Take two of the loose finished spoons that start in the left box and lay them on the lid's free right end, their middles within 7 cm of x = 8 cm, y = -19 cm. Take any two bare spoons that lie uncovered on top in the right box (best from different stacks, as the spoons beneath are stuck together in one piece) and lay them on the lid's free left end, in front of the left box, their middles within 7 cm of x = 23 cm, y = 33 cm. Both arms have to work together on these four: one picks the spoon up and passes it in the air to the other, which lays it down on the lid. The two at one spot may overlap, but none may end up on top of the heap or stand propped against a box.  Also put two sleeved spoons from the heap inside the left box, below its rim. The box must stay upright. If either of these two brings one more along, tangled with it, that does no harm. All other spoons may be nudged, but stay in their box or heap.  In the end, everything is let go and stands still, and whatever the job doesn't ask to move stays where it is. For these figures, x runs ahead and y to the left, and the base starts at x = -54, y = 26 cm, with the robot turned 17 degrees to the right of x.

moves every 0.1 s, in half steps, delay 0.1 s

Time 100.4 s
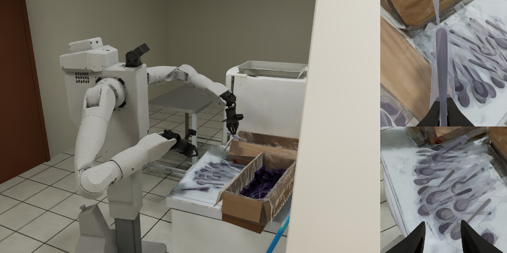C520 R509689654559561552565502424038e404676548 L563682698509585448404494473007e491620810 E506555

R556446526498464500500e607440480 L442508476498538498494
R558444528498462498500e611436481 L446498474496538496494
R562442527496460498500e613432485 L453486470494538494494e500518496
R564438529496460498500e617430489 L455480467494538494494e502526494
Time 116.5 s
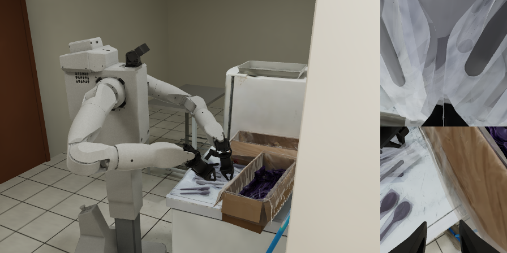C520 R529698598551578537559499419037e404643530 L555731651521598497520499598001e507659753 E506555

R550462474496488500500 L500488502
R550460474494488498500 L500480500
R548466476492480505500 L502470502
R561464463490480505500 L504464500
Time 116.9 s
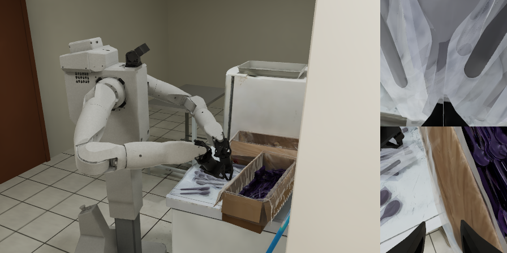C520 R538694592544581539569498428037e413643531 L553730650520598497520499598001e507659753 E506555

R552456478496488498500 L506472502
R554458476494486498505 L504472506
R554470474492478503505 L502466506
R565474461490478503500 L502460504
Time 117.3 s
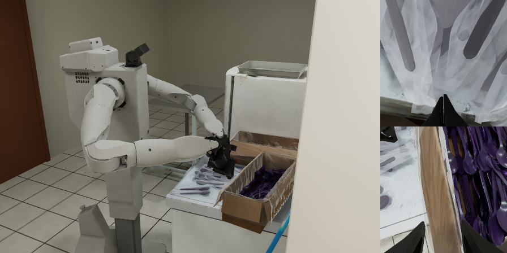C520 R547689586536584541577497437041e424642533 L553725650520598497520499598001e508656754 E506555

R574468466492476501500 L506452502
R575474464490476501500 L506452504
R564484471490482501500 L504460504
R560490475492480501500 L504460504
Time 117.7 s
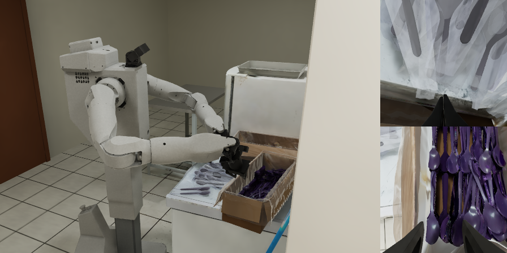C520 R560685578529587540586494450041e437640538 L554717650520598496520499598001e509654754 E506555

R556496476492478501500 L502460504
R556500474490482501500 L504462504
R535492489496488500500 L504474504
R528498496498492498500 L504476504
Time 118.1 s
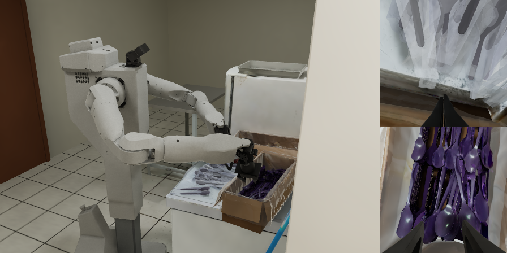C520 R569687574523589540592494462041e448639543 L554711649520598496520500598001e510651755 E506555

R524510496496492500500 L502474504
R521514492496492500500 L502472504
R520510496496492500500 L504474504
R516506499498494500500 L504478504
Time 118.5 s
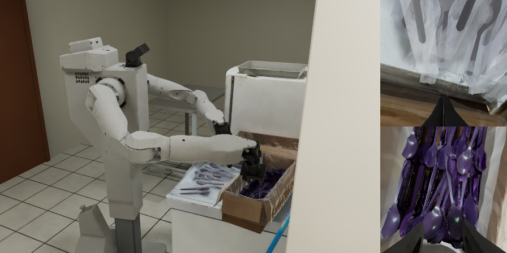C520 R573689573520590539594493467041e453639546 L554708649520598496520500598001e511650755 E506555

R512498503 L502486504
R506502502 L502486504
R504508502 L502486506
R504512502 L502484504
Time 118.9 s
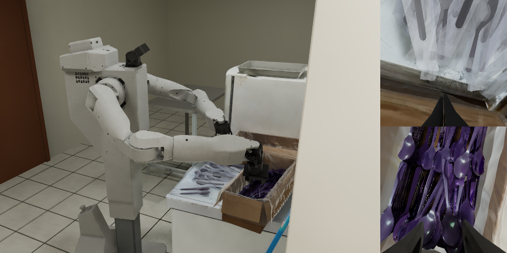C520 R575690573520590540595493468041e456639548 L554706650520598496520499598001e511649755 E506555

R504512504498498500500 L504484504
R502508506 L504486504e506480506
R502502504 L502490504e504480506
L504490504
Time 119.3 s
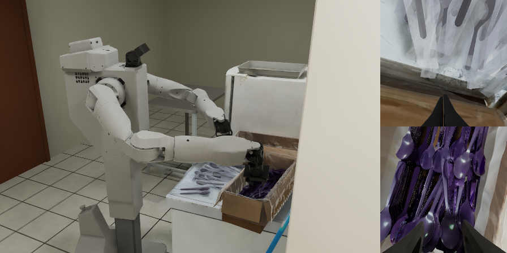C520 R575691574520590540595493469041e456639548 L554705650520598497520499598001e512648755 E506555

L502494502
L502494502
L500496502
L500496502
hold
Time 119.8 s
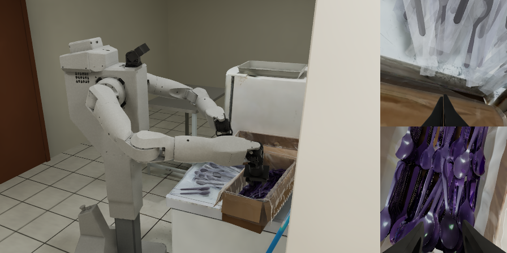C520 R576691574520590539595492469041e456639549 L555704650521598497520499598001e512647756 E506555

hold
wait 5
L488500503500502500522
L476504506500500500522
L457512509500500500520
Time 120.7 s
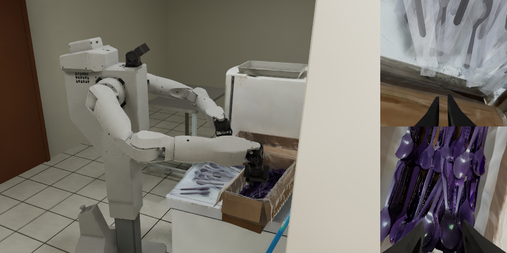C520 R576691574520590539595492469041e456639549 L553704650521598496520500598020e512647757 E506555

L447518514502500500510
L449520514502502500505
L467522513502500500514
L479520510502500500514e497498508
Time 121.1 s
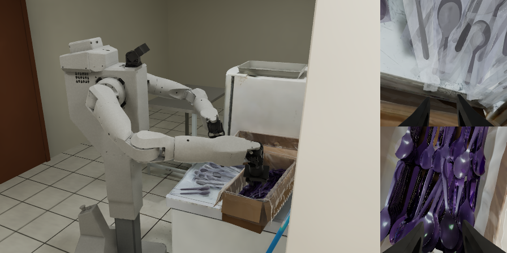C520 R576691574520590539595492469041e456639549 L543708652520598495520500598034e510649760 E506555

L485518507502500500509e498494506
L488514505
L492506501
hold
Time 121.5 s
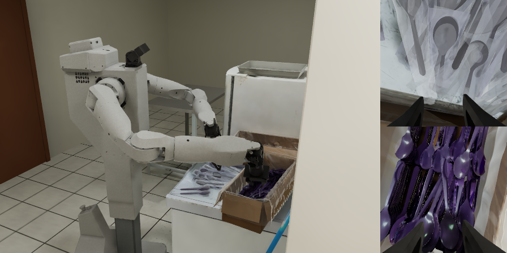C520 R576691574520590539595492469041e456639549 L540712653520598497520499598042e510650761 E506555

L500506502
L502510502
L502514502
L500514500
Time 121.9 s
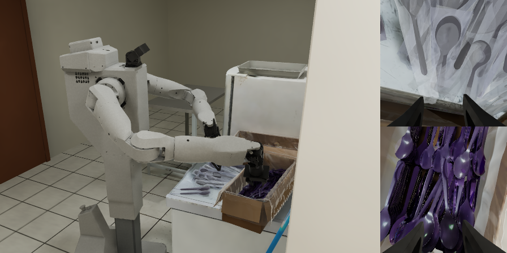C520 R576691574520590539595492469041e456639549 L540713653520598496520500598042e509650761 E506555

L500508500
hold
hold
hold
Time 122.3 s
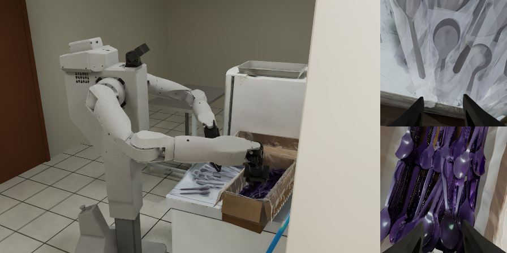C520 R576692574520590539595492469041e456639549 L540715653520598497520499598042e509651761 E506555

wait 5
L500496500
L500496500
L500496500
hold
L492492497
L485490493
L467484487
L452476480500498500500
L462482481
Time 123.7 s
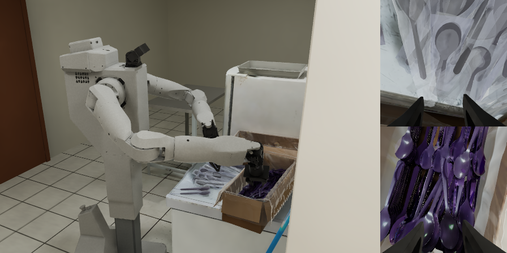C520 R576692574520590539595492469041e456639549 L536713652521598498518499598042e509651761 E506555

L464486481
L469488484
L467488487
L471490484
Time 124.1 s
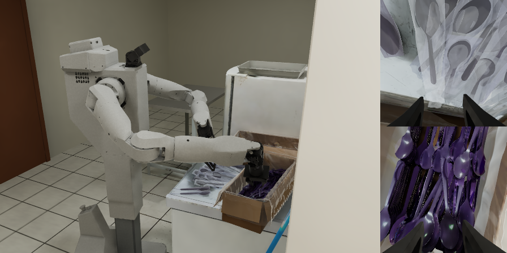C520 R576692574520590539595492469041e456639549 L531711649521598497518499598042e509652759 E506555

L479498488
L485504491
L485508493500498500500
L487506493e504494494
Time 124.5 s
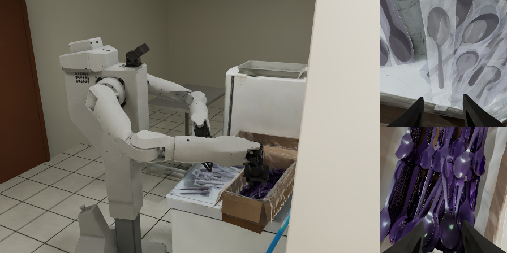C520 R576692574520590539595492469041e456639549 L527712647521598497517500598042e509653757 E506555

L494506494e504492496
L500506496
L504502496
hold
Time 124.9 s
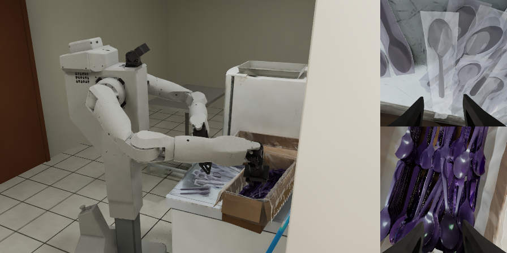C520 R576692574520590539595492469041e456639549 L526715647520598497517499598042e509653757 E506555

L500496496
L500494496
L500494496
L502492496
L502492496
L500494498
L500496500
L500496500
L500496500
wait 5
L500496500
hold
L508502497
L514508497
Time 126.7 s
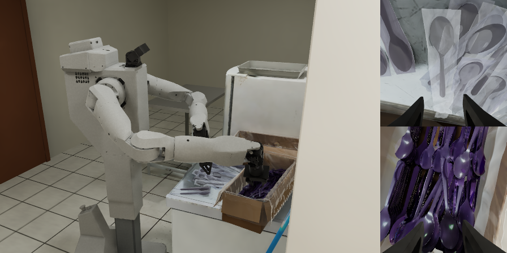C520 R576692574520590539595492469041e456639549 L526715647520598497517499598042e509653756 E506555

L532520494500500500491
L541528489500500500491
L549538488502500500486
L547542488502500500492e490526475
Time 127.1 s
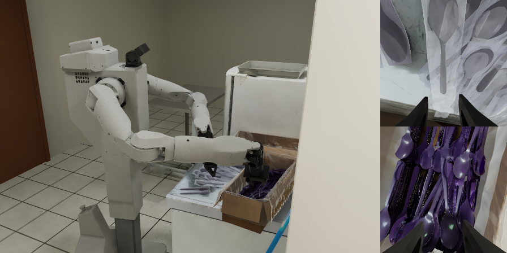C520 R576692574520590539595492469041e456639549 L535720645521598497517500599029e509655754 E506555

L539540489500500500492e486530479
L525542492
L514534497
L510524497
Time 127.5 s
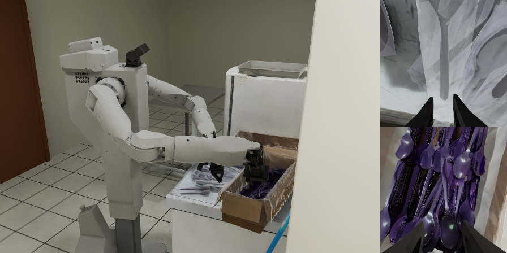C520 R576692574520590539595492469041e456639549 L542728644521598497517500599021e507659751 E506555

L504514498
L500510498e489516493
L498508498e490516495
L496510500
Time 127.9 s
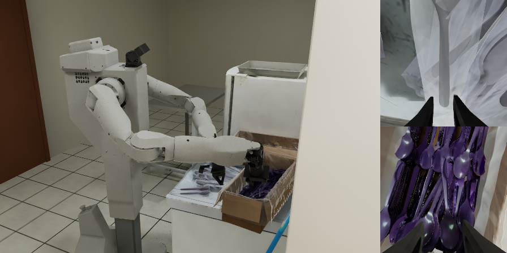C520 R576692574520590539595492469041e456639549 L543731643521598496517501599021e507661750 E506555

L496504500502500502489
L500500500502500500489
L500498500502500500490
L498496500502500500495
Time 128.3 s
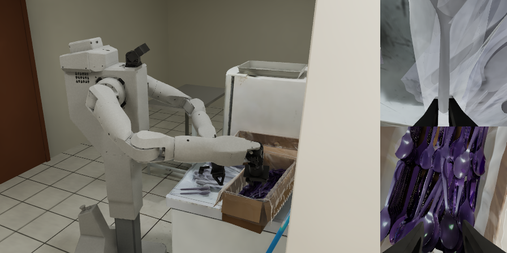C520 R576692574520590539595492469042e456639549 L542732643520598496517500599010e506662749 E506555

hold
hold
hold
L500498500500500500490
L500498500
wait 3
L500490500
L500482500
L502460500
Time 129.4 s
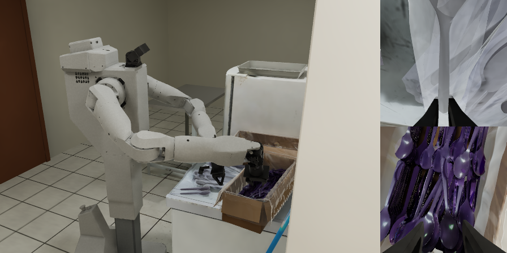C520 R576692574520590539595492469042e456639549 L542732643521598498517499599010e506661749 E506555

L502438500
L506414498
L510404501
L510406505
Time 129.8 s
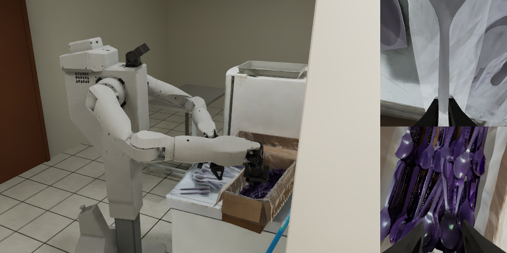C520 R576692574520590539595492469042e456639549 L541718642520598498518499598010e508657749 E506555

L506412506
L504434506
L504454504
L504478506e511472507
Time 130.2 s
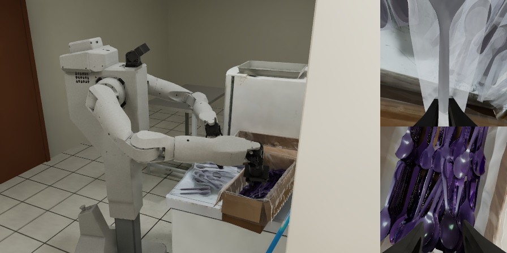C520 R576692574520590539595492469042e456639549 L542705642521598497518499598010e511652750 E506555

L502492506e506478506
L504494506
L506488502
L504494504
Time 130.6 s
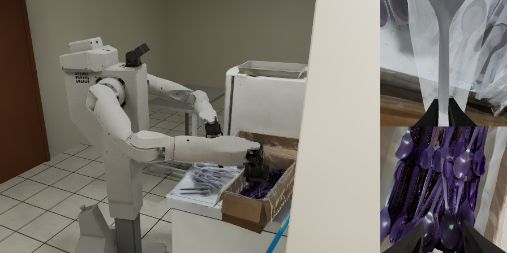C520 R576692574520590539595492469042e456639549 L542705642521598498518499598010e512650751 E506555

L502496504
L502496502
L500496500
L498496498
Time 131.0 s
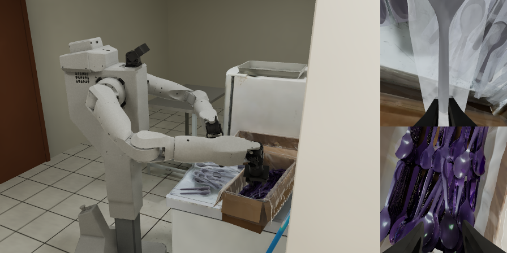C520 R576692574520590539595492469042e456639549 L542705643520598497517499599010e512649752 E506555

L500496498
hold
L500496500
L500496500
hold
L500496500
L509492511
L520490523500498500491
L535486543500496500491
L546482557500494500491e503464544
L548482556500494500491e505460542
L553476558502494498491
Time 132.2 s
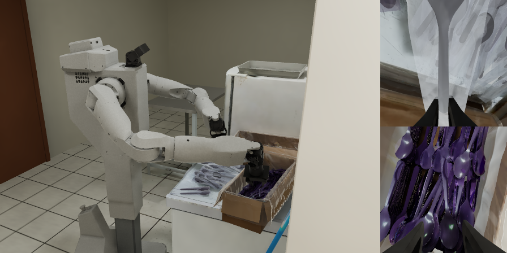C520 R576692574520590539595492469042e456639549 L549702652520598498515499599010e512646758 E506555

L550478556502494500491
L549482558500492502491
L533488540
L533488542
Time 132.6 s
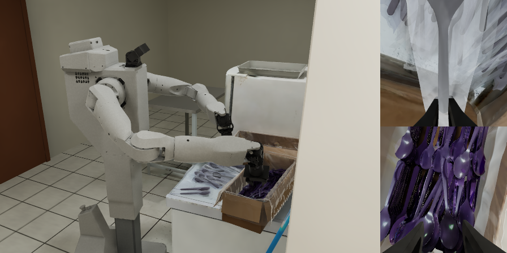C520 R576692574520590539595492469042e456639549 L558700662520598499510499600010e512642765 E506555

L540484547500496500491
L548480556500494500491
L537484543e500474524
L535486543500494500491e500472524
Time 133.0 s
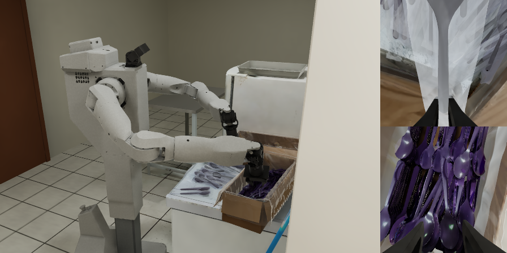C520 R576692574520590539595492469042e456639549 L565697671519598499507499600010e511639770 E506555

L540482547500494500491
L546480555
L533486544
L536486545502494500491
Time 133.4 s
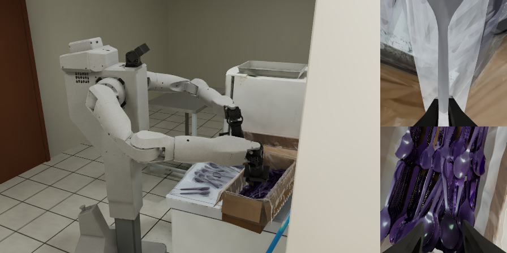C520 R576692574520590539595492469042e456639549 L572695679519598500505499600010e510636774 E506555

L540484547500494502491
L548480554500494502491
L535482539
L535484543500494498491
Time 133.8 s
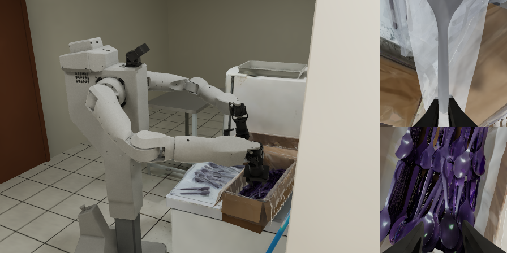C520 R576692574520590539595492469042e456639549 L580693688518598501501499600010e510634777 E506555

L538484547500496500491
L546482557500494500491
L535484543500494500491
L533486544500494500491
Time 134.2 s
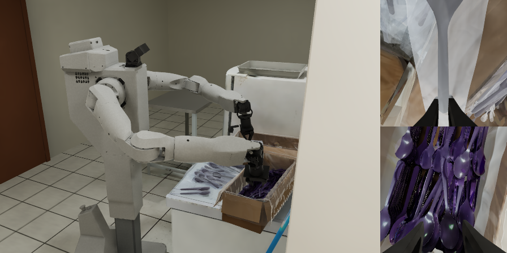C520 R576692574520590539595492469042e456639549 L587691696518598501498499600010e509632780 E506555

L538488545
L544488551500496502491
L548490556500492500491
L549494560500492500491
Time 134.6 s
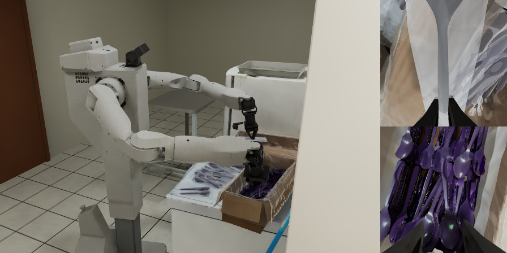C520 R576692574520590539595492469042e456639549 L594689704517599501496500600010e509631781 E506555

L540500551
L540502553502494500491
L544504555502494500491
L538502545
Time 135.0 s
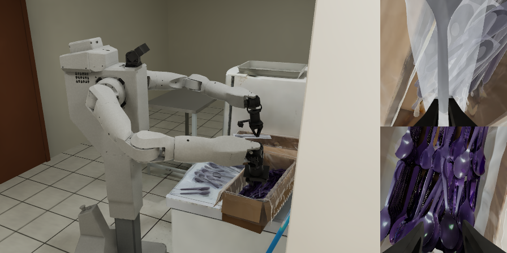C520 R576692574520590539595492469042e456639549 L602690715516599501492500600010e509630781 E506555

L537512541502496500491e505486492
L537522535500496500491e507488487
L532538522
L522550504
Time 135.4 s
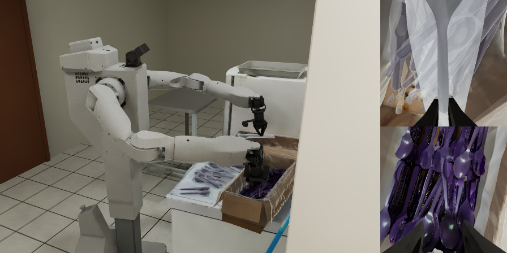C520 R576692574520590539595492469042e456639549 L611694724517598502488500599010e509630780 E506555

L507562491
L499566486
L497548490
L498530494
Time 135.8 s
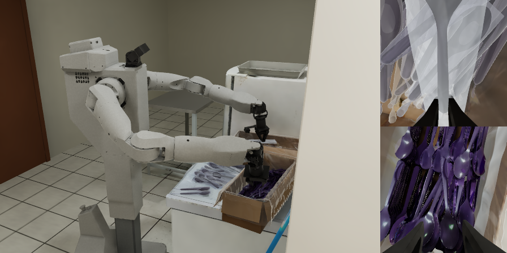C520 R576692574520590539595492469042e456639549 L612705722516599502488500599010e510634776 E506555

L498514498500500502514
L500502500500500500513
L500500496500500500511
hold
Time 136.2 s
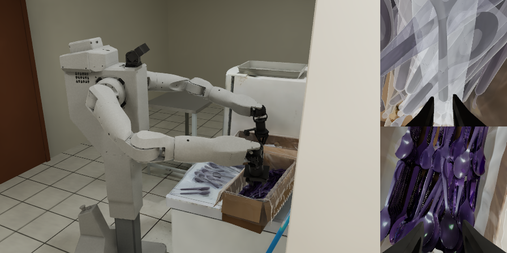C520 R576692574520590539595492469042e456639549 L612707723516599502488500599021e510635775 E506555

L498494498
L498488498
L496464500
L492440503
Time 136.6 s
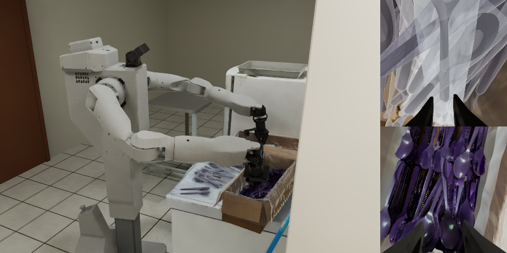C520 R576692574520590539595492469042e456639549 L611706722515599503489499599021e510634776 E506555

L490418503
L488410507502500498500
L473432486502502500510
L461454465502506502510
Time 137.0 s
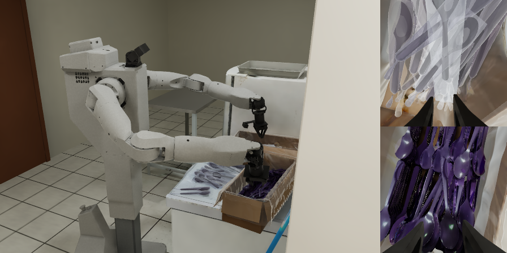C520 R576692574520590539595492469042e456639549 L608691721516599503489498599025e510629780 E506555

L452478450504508502514
L448494444504506502510
L456500455504506502506
L461502457504506504506
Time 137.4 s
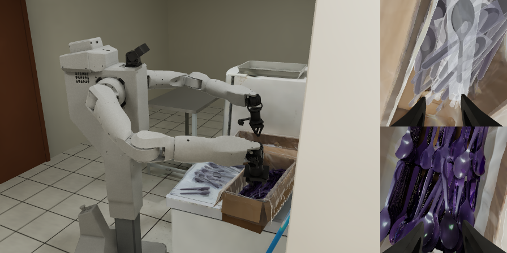C520 R576692574520590539595492469042e456639549 L598688711515599504494497600038e509627781 E506555

L456506451504506504505
L456508449504506502500
L454514443504508502500
L452522444504506504500
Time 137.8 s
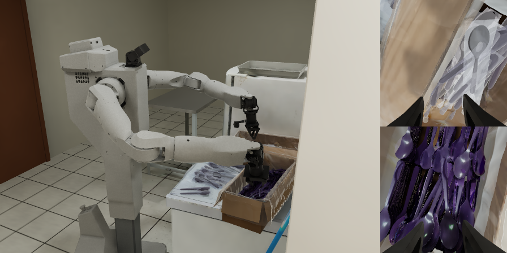C520 R576692574520590539595492469042e456639549 L591689703514599506497494600042e510628779 E506555

L448526444504506504500
L465518463502506504500
L465516463504506502500
L461518459504504502500
